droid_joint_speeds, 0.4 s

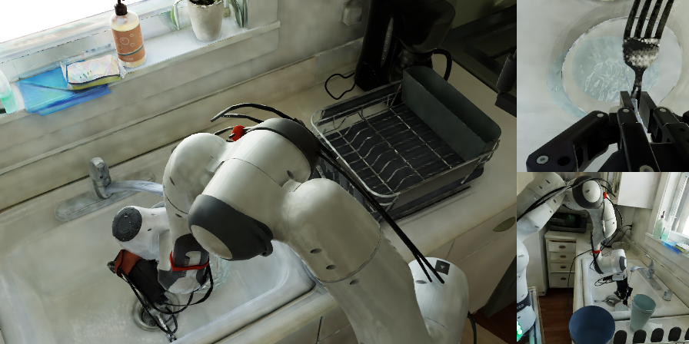R joints 16 42 -14 -117 -40 155 140, 574 -30 -98, 7 -41 -91, 99 -8 11, 13. Camera -56 425 1071, 44 -51 -74, -76 -65 0

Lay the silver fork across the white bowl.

[-0.02, 0.08, -0.03, 0.03, -0.02, 0.07, 0.01, 1.00]
